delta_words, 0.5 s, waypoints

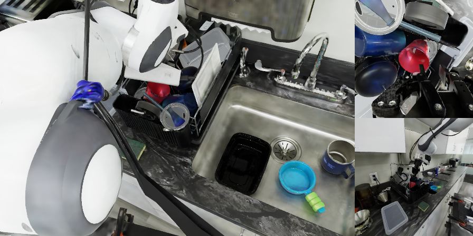R -181 667 584, -28 94 19, -95 -30 8, 32. Camera 1046, -12 83 54, 99 14 0

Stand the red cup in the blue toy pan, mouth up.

R left 21 down 65 away 20 tipnear 1 open 1
